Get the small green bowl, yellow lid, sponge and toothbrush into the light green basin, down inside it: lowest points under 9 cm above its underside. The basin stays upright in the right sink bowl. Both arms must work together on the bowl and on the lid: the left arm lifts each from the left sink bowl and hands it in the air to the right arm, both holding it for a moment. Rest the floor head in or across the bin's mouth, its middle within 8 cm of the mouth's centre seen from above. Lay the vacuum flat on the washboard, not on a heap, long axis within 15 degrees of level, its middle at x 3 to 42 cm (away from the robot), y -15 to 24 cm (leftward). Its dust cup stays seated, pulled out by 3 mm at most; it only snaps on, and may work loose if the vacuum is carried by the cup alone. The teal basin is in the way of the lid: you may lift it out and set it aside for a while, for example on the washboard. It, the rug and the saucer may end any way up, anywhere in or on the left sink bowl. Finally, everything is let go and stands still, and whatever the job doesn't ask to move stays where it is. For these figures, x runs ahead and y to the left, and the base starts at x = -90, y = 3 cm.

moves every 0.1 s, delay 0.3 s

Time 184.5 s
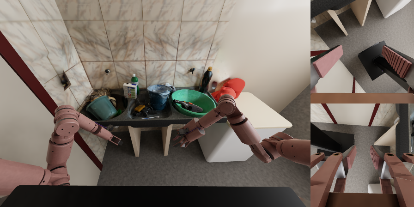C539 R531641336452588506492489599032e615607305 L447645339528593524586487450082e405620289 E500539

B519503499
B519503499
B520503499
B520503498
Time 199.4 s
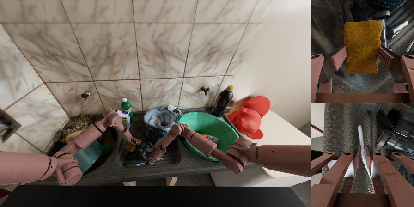C539 R492682325451586484495515599011e583606295 L465679354526596504582480446061e411611297 E500539

R537470507502502496490 L454472499505506509500
R546480510502501495490 L449473499505506509500
R553485513502502495490 L454477500504506508500
R560488515502503495490 L459480499503505508500
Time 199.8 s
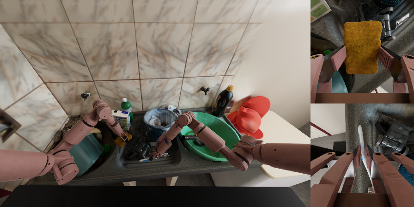C539 R500663324453587486496514599011e591607298 L449664353516598507579491440061e405610299 E500539

R561490516502503495490 L469484499503504506500
R562490515501503494490 L474487500503503505500
R562490515501503494490 L483492500502502503500
R560489515502503494490 L491496500501501502500
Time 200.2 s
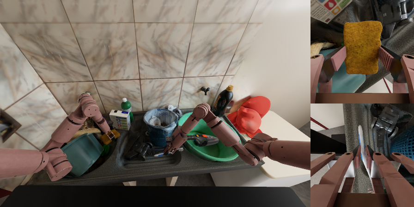C539 R524656329460591489500512599011e605606302 L430654352505599511574504433061e397609301 E500539

R561489515502503494490e533493503 L495499500
R562489515502503494490e534492501
R562494514502502494490
R563498514502502494490
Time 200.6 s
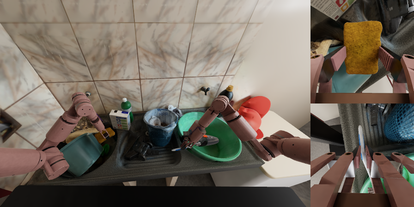C539 R550651335468594492505510599011e621604305 L423651352501599514572509431061e393608302 E500539

R562508514501503494490
R560517513501503494490
R558527512501503494490 Le494498503
R555532511501503494490 Le494497503
